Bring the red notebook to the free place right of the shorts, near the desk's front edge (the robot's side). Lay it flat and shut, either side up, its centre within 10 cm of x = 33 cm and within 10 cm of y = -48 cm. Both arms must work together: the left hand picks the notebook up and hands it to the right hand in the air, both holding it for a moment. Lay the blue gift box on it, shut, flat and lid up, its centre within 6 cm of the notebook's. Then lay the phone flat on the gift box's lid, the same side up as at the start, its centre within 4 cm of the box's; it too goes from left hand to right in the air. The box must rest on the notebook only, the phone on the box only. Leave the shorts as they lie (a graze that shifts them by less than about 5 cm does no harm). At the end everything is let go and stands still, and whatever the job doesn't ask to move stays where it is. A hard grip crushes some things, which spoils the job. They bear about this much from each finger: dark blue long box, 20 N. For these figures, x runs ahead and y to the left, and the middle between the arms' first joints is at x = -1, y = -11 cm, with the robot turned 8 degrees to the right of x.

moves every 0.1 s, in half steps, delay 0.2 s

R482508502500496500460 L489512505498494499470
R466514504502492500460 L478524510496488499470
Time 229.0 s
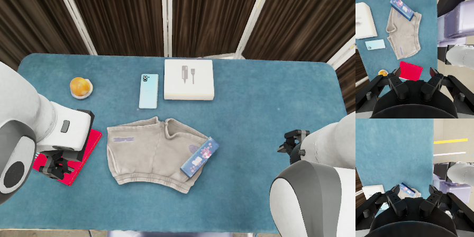C568 R566636273499600503489503401085e553553154 L444639285500600501487501401085e428554168

R421534513502482501460 L448554523493474496473
R393546518505476503460 L430576534491464496482
R367558522505472503460 L411594540488458495491
R367558522507470502460 L410596545486454495500
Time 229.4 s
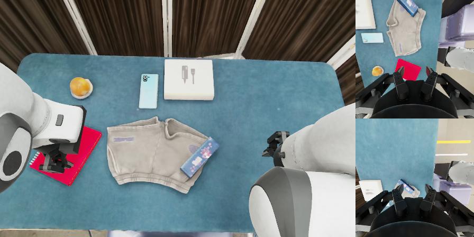C568 R552641275498600504502504400054e554552156 L435648288503600496505495400056e430550178

R366558523505470505460 L408594545486454495500
R364556525505470505464 L408594545486454493500
R366556525505470503473 L410596545486454493500
R364556525505470503482 L410596547486454493500
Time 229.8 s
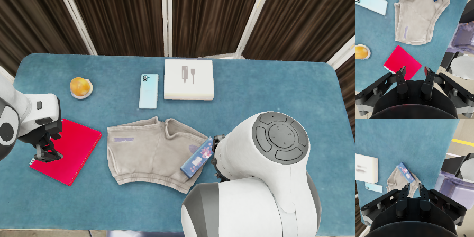C568 R524653279494600507524508403018e555549167 L415668296510599487538485409055e429547203

R364556525505470505491 L412596546486454495500
R364556525505468505500 L414598544488454495500
R364556525505468503500 L423596539490460494500
R364556525505470503500 L430596536490466494500
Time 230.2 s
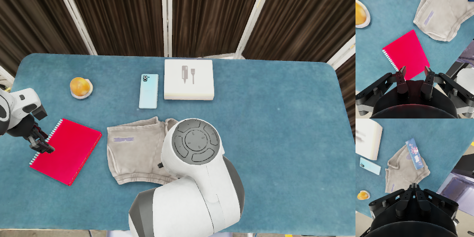C568 R496665283490599509545513412001e550546187 L397689304519597483566474429055e423552231

R365556527505470503499 L457570527493478496500
R364558525505470503499 L474544519497488497500
R364558525505470503499 L494512508
R365556527505470503499
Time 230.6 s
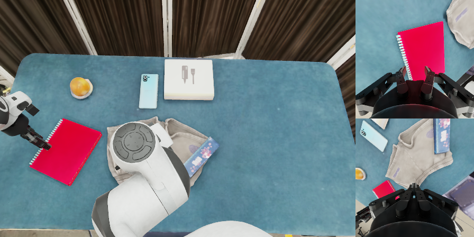C568 R468677287486598510564517425001e541551209 L387704310525595481576469443055e418561249

R366560526506470501499
R366562526506468501499
R384576522507468502499
R401586524505466503499
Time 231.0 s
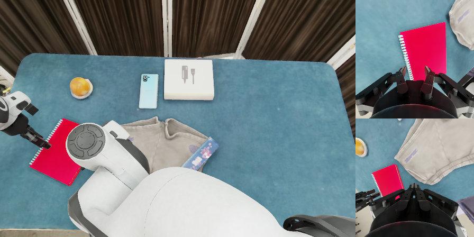C568 R440689291482598510580520443001e529563229 L386704310525595482576469443055e418561250

R441572519505476503499
R462548511504484501499
R489514507504492501499
R497502503
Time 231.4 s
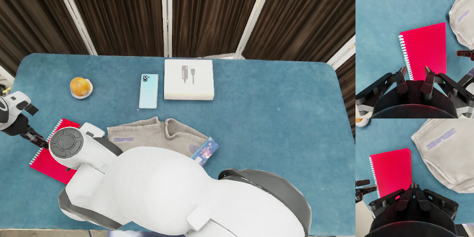C568 R426704294478597509588524459001e520575240 L386704310525595482576469444055e418561250

hold
hold
hold
hold
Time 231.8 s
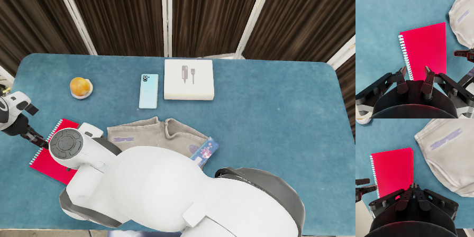C568 R426704294478597509589524460001e519577241 L386704310526595482576469444055e417562251

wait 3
R497516503 L499516504
R495532503500502500499 L496532507
R495534503 L498534507
R499524502 L500522502
R500508502 L511502495
R500506502 L520498489
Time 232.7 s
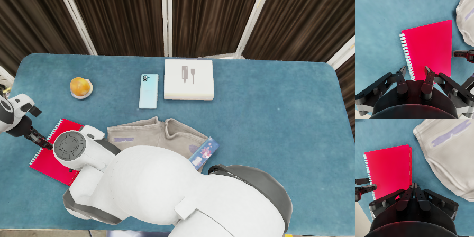C568 R425710294478597509588524460001e517580242 L386710311526595482576469444055e417564253

R498506500 L530498487
L532498486
L524496490498500500500
L516494490495500497500
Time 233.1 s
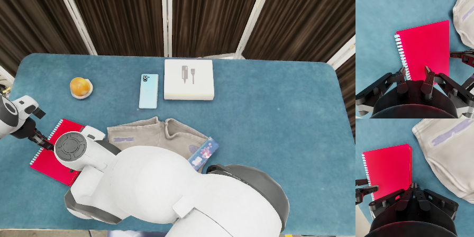C568 R425711294478597509588524460001e516581242 L391710309526595482576469443055e417563252

L512484489509502487500
R498498500 L511478487526504481500
R496498501 L508476484550506467500
R496498501 L508484482552510460500
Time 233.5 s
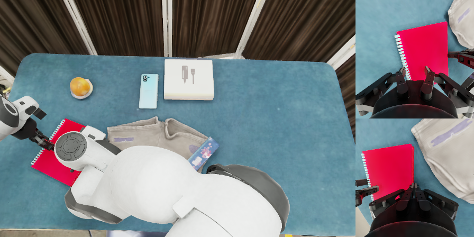C568 R426711294478597509588524460001e516581242 L391708309531594490574469440055e416562249

R496496501 L510494489538508468500
R496498501 L513490495514490464500
R497498503 L521482503499478455500
R497498503 L520472505475472447500
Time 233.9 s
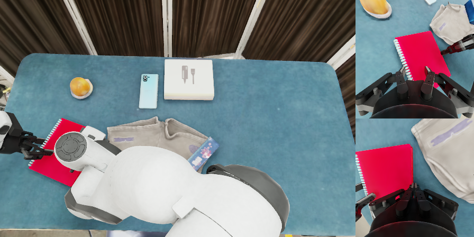C568 R426711294478597509588524460001e516581242 L391705306551585514568470432055e408560244

R494496501 L513474501449470453500
R492496502 L517472510431482463500
R492496502 L518472508430488466500
R492496500 L518478498446498464500
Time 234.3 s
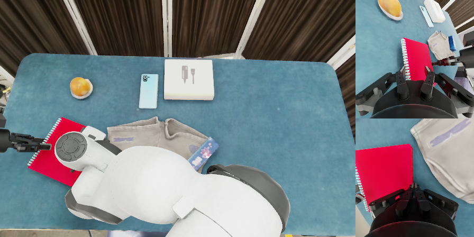C568 R426711294479597509588523460001e516580242 L391699309573568507565434462055e401567249

R492498500 L517482494466504463500
R492498502 L510488491487504470460
L499490494497504478460
L497498495499504486460
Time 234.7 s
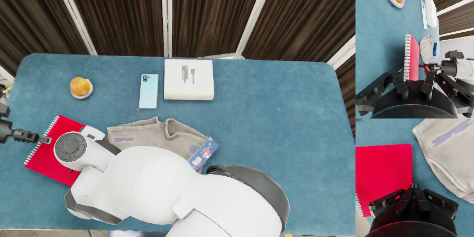C568 R425710294478597510588524460001e516581242 L394696309587548491546413483052e395577256

L495508497497502488460
L494514501499502494465
L496508501499502496474
L498502500500502500483
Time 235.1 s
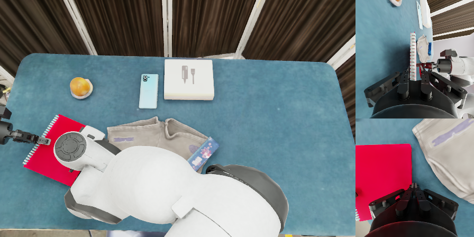C568 R425711294478597510588524460001e516581242 L393697308591541490539409483017e391582258

L500498498498500500489
L500498498498500500489
L500498498498500500489
hold
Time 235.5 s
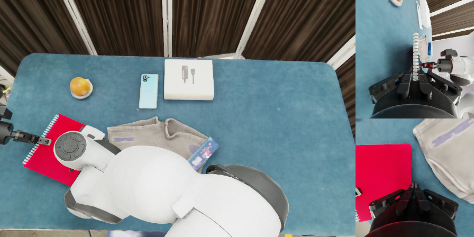C568 R425711295478597510588524460001e516581242 L393698309591540490538409483011e390584258

hold
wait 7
R527484493504496509499 L504488499499498496490
R557470488507494519499 L506478501499494494490
R584434498511486528499 L521452503498486484490
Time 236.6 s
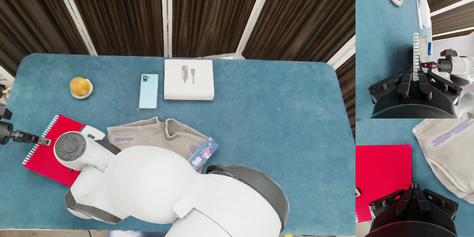C568 R425710294476597510588526461001e520578242 L393697308591540489538409483011e390583258

R588412514511480530499 L533436502497480478490
R582416525510482531499 L566434502496478474490
R566448517506488523499 L548466505499488486490
R564466509504488524499 L567472506499488486490
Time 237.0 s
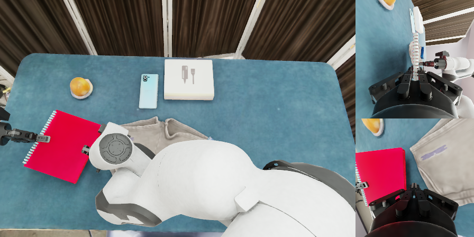C568 R443694297456589514585546473001e539570243 L400685308596527499526404490011e391579255

R545466508503490520499 L535486510498492492490
R575464521505490528540 L569482506498488490490
R557480515505494521540 L541494507499494496490
R569482512506492532540 L574490507498490492490
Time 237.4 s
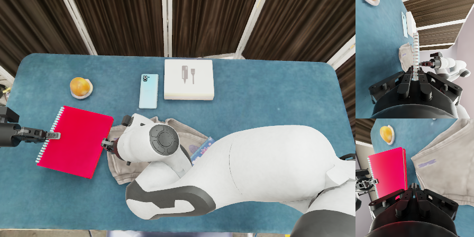C568 R456687300443581514579559481004e563572247 L410681309598520504520402493011e394574252

R541486507505494519534 L541496507501494496490
R571472520506492532525 L569490506500490492490
R594474522506488540517 L589488509497490488490
R612462528507486552508 L618484510496486484490
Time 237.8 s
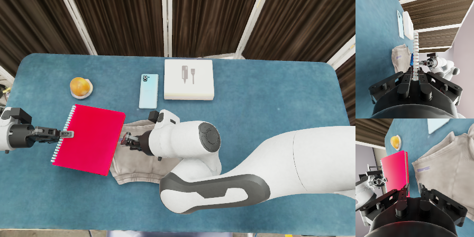C568 R468684303430570514568572487039e593589245 L422679310599515509515401494011e399570252

R627470531506486550500 L620488510497486488490
R603468524505486546500 L610484512499486488490
R587468528504486542500 L610484510497486486490
R591472533503486538500e523604424 L612486512497486486490
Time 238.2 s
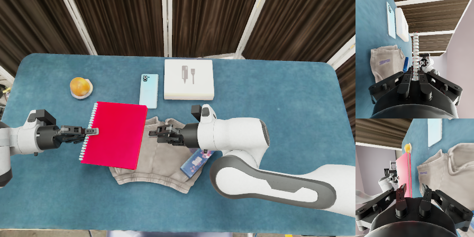C568 R492676308409540510540592495047e627624228 L446676312598504517505400497011e405567251

R596470530501486537500e511564444 L612486512497486488490
R580472526499486531500 L597486509499488488490
R561476522500488527500 L582490509498488490490
R537490516499492515500e499494506 L551494508499492494490
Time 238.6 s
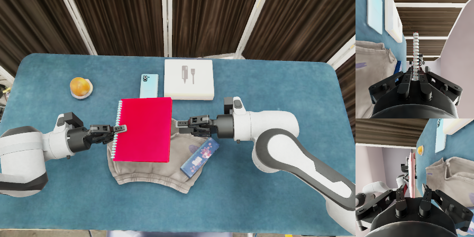C568 R512670314401516502516599499047e633643214 L469672313597495525495400500011e411565252

R527494510499496504500e505458511 L532498506499494496490
R511496503 L512498505
hold
R494508501
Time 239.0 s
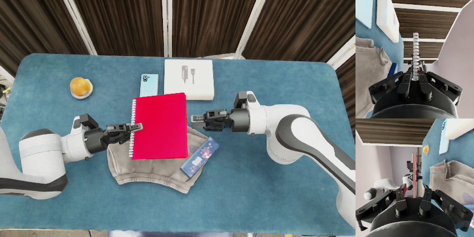C568 R518667317401510498510600500047e633642213 L477671314595492529491400500011e414565253

R496508501
R499504502
R499504502
hold
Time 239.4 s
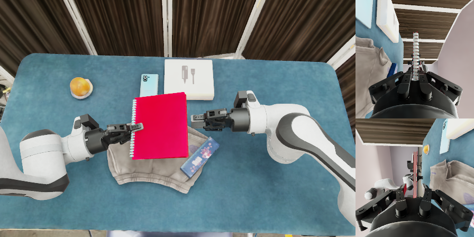C568 R518668316400509498509600500047e633641213 L477671314595492529491400500011e414565253

hold
hold
hold
hold
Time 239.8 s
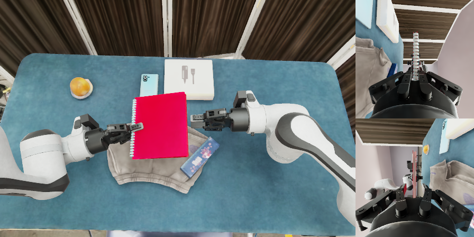C568 R517668317400509498509600500047e633641214 L477672314595492529491400500011e414565253

hold
R490502500
R479502499
R463504499e495468528
R454504499e494458534
R461504501500500500460
R469500501500500500460
R489502498500502502460e497470513
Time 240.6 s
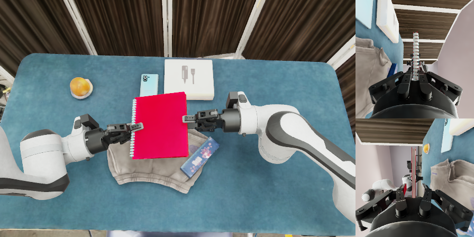C568 R509669317400510498510600500043e632637218 L477672314595492529491400500011e414565253

R500502498500502500466e499454513
R502498500500500498475
R498496500500500500484
R498500500500500502489
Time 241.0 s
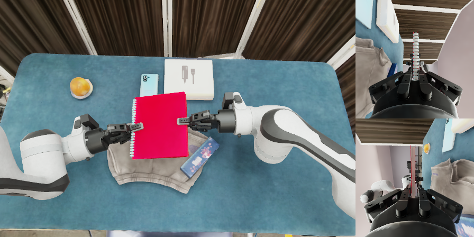C568 R508669316400510498510600499011e631633221 L477672314595492530491400500011e414565253

R498500500500500502489
R498498500500500500489
hold
hold
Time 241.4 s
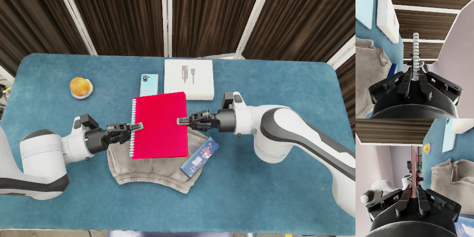C568 R508669317400509498509600499011e631632222 L477671314595492530491400500011e414565253

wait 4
L500500498500500500536
L500500498500500500536
Re496470509 L484502494500500500535
Re498464509 L465504492500500502527
R521502493501500498490 L441506488500500502518
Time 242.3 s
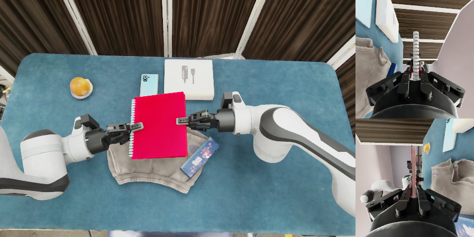C568 R507669317400508498508600499011e631630222 L477671314595491529491400500028e413565253

R532502486501498498490 L433506486501500504510
R575510471499500494490 L449516510497504523540
R605512460500500490490e522438431 L472526536494506543538
R630512450499500488490e522424414 L506532575489510566536
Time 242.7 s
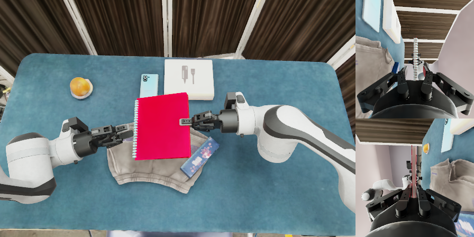C568 R513670315401511498511599500011e633624217 L465674312596497529497400500049e414563250

R631508445500500490490 L526540588488512577527
R628512450500500490490 L528546598489512581519
R630516450502498489490 L524546597489512581511
R630514450501498487490 L515548595489510581500
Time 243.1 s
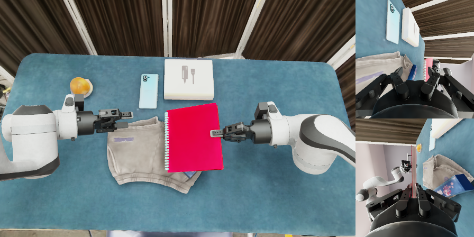C568 R540673305402520499520598499011e636613201 L469682328586548519548412505083e425558246

R630512452499500488490 L515548597487510581500
R630512452500500490490 L516550591487510575500
R575506471 L501536564491506549500
R578506473501498494490e492474483 L499534562493506549500
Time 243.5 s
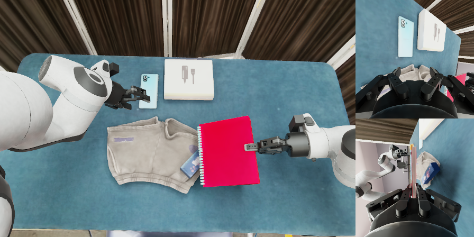C568 R567676295404529499529596499011e636606189 L474691346548587508588452504085e437561251

R538504487e494476499 L492522541496504536500
R583512469500500492490 L508546558495504547500
R604518460502500493490 L509570564493506549500
R603562456501500487490 L498570560494502545500
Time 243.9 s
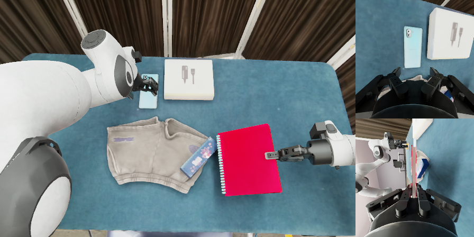C568 R580677290406534498534594499011e635603184 L476698356522598503598478500085e448570260

R574586465501500487490 L509544543496500526500
R524580488500498492490 L489508513498500509500
R510556500501498496490e504506526 L485496508
R511526502e500498518 L497498503
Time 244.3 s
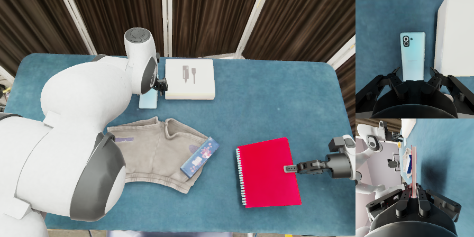C568 R595693283409542498542591500011e635604182 L477709364499600499600501499085e458581266

R508520500
R500514500501502494540 L494498501
R502514501501502487540 L495498503
R502522500502500475539 L497498503
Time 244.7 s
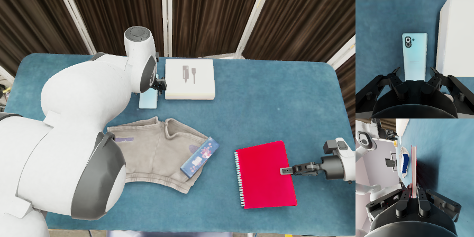C568 R596698283410543498543590500012e635604185 L477709364500600499600500498085e458581267

R498520499501500471530
R498524499500500467521
R498524499501500469513
R508520498500500475505
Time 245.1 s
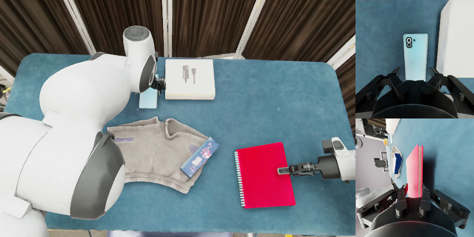C568 R596703283420560498560580501047e633598186 L476709364500600500600500499085e458581267

R518516500502502481500
R534508498500502492500
R541502498
R539498499
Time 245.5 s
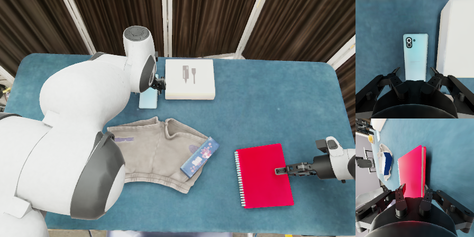C568 R599706283430571499571570500051e631593187 L476709364500600500600500499085e458581267

R533498500
R516500498
R506500501
hold
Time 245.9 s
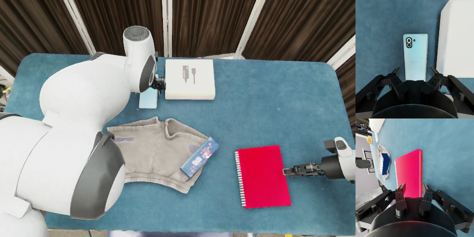C568 R605706283429571499571571500051e631593187 L476709364500600500600500499085e458581267

hold
R504498499
R504498499
hold
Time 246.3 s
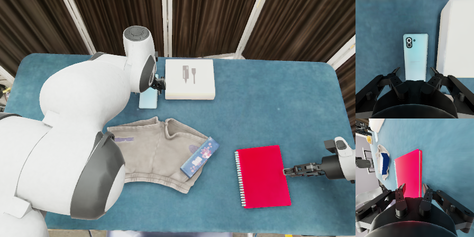C568 R605706283429571499571571500051e631593187 L476709364500600500600500499085e458581267

hold
hold
hold
hold
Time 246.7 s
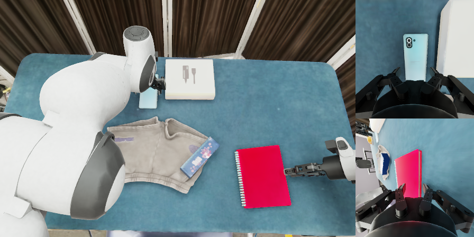C568 R605706283429570499570571500051e631593187 L476709364500600500600500499085e458581267

hold
R500482500
R500464500
R472428505498506490517
R444406507494514485517
R392430514491526471514
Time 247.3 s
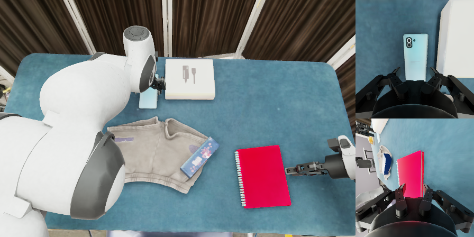C568 R605699284430571499571570499054e627586187 L476709364500600500600500499085e458581267

R367466520487534464505
R351494524489538462500
R353490523487538462500
R365486527487538462500e356406574
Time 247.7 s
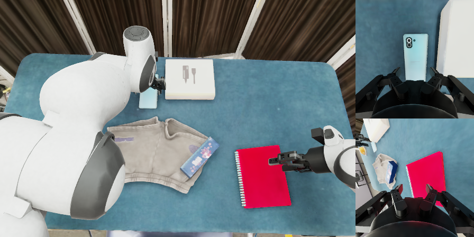C568 R579690288449586505583551476068e610567190 L476709364500600500600500499085e458581267

R360486526486536460500e336420577
R359490528486536460500
R361496528487538462500
R407506523489528472500
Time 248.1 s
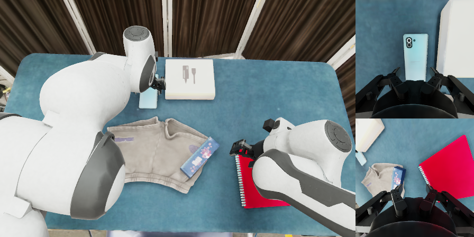C568 R550687293476597506583523450068e579552203 L476709364500600500600500499085e458581267

R444520516493518481500
R479522507497510495500e360514508
R450546506493516487500e335542518
R442548508492516485500
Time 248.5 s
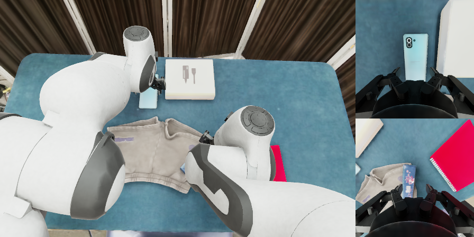C568 R536690296492600503577508437068e543550209 L476709364500600500600500499085e458581267

R449546510494510485500
R487522507499506496500
R507498504
R502494501
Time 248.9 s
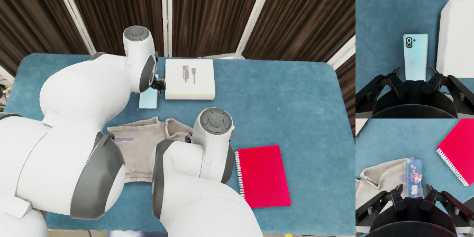C568 R527699297502600500572499431068e521557212 L476709364500600500600500499085e458581267

R495500497
hold
hold
hold
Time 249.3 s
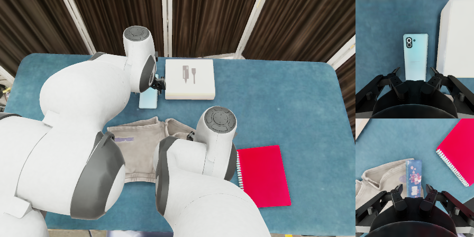C568 R527698297500600500572500431068e522557212 L476709364500600500600500499085e458581267

hold
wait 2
R500514500 L500510502
R499528502 L500518502
R499540502 L501524504
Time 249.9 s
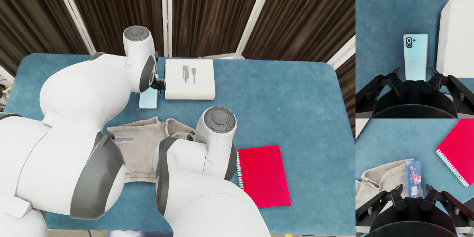C568 R527699297500600500572499430068e521558213 L476709364500600500600500499085e458582267

R497540505 L503522505
R497524503500500502479 L503512505501498498466
R501508504500500502479 L503504503501498498466
R500498502500500502483 L502500500500500498469
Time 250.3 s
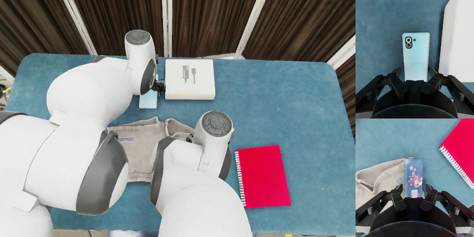C568 R527706297501600500572499430065e518561217 L476713365499600500600501499082e458584268

R498498500500500500492 L501498498498500499478
L501500498498500499481
L502500500500500498481
R502488500 L502482500500500498481
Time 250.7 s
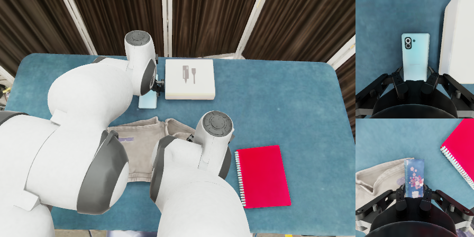C568 R527706298500600500572500430047e518561217 L476713365499600500600501499070e458584268

R502476500 L502466500
R498452499 L500432500
R497438497 L498414499
R499446496 L496426499
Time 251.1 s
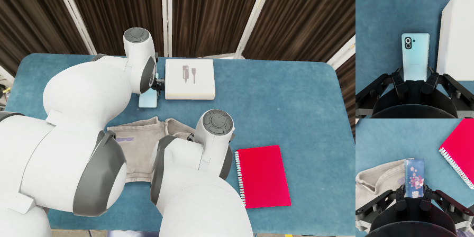C568 R527701298501600500572500430047e520559214 L477707365501600500600499500070e457581266

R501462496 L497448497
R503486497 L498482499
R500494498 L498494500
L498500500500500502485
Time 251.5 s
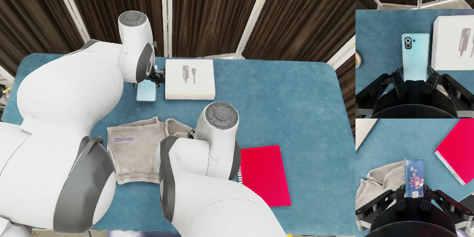C568 R527693298500600500572500430047e526555210 L477695365501600500600499499066e456575262

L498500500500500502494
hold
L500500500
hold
